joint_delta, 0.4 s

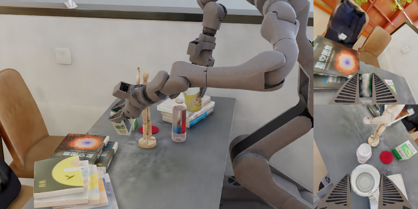R joints 79 -21 -123 -141 155 -18 -46, 303 38 193, 25 17 -95, 79 -60 10, 87. L joints 34 76 23 -99 -111 40 -2, 603 250 174, 61 -55 -57, -16 -79 60, 34. Camera 363 1788 845, 5 -92 -38, -100 -5 0

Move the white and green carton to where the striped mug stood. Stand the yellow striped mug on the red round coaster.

R517479460501505541492494 L754618275440556486411494
